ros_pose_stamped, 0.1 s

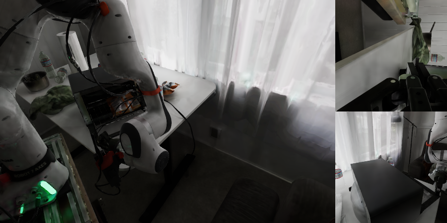R 203 50 58, -34 90 -28, -6 28 96, 7. Camera 149 -575 627, 42 66 -62, 81 -58 -7
pose: {position: {x: 0.2031, y: 0.0501, z: 0.0579}, orientation: {x: 0.129, y: -0.790, z: -0.587, w: 0.118}}
gripper: {position: 0.0073}

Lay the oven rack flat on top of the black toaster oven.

pose: {position: {x: 0.1896, y: 0.0735, z: 0.0622}, orientation: {x: 0.153, y: -0.767, z: -0.611, w: 0.123}}
gripper: {position: 0.0000}
